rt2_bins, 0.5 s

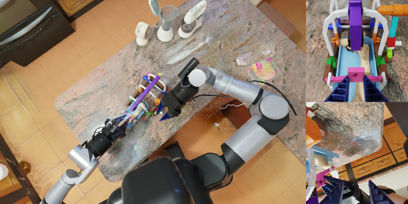R 263 -140 183, -24 68 -69, -95 -3 30, 36. L 337 12 126, 38 -82 -43, -91 -42 0, 21. Camera 223 -84 960, 15 -7 -99, -43 -90 0

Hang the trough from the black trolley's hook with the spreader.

0 128 128 128 128 128 128 167 132 118 129 128 128 128 255
